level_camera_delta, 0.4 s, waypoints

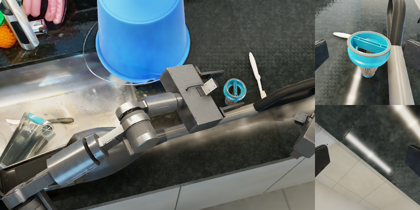R 384 1068 345, 0 100 -2, 56 2 83, 94. L 186 1022 467, 79 47 38, 44 -1 -90, 94. Camera 1266, 0 92 38, 100 0 0

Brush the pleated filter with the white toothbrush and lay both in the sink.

R500500500 L519515508502499498500
